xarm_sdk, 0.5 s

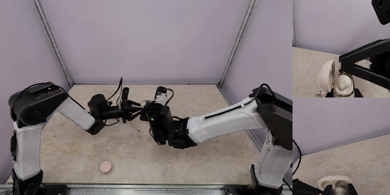R 290 -22 221, 97 19 -13, 13 -93 -36, 18. L 291 14 189, 9 -99 10, -98 -7 18, 23. Camera -179 -11 642, 77 1 -64, 1 -100 -1
right.set_servo_cartesian([289.6, -22.3, 220.6, -110.0, -67.8, -60.6])
right.set_gripper_position(171)
left.set_servo_cartesian([290.6, 14.0, 189.0, 61.4, -77.8, 33.5])
left.set_gripper_position(217)

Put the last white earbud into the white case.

right.set_servo_cartesian([289.7, -21.9, 218.3, -110.6, -67.9, -60.0])
right.set_gripper_position(156)
left.set_servo_cartesian([290.6, 14.1, 189.1, 61.4, -77.8, 33.6])
left.set_gripper_position(158)
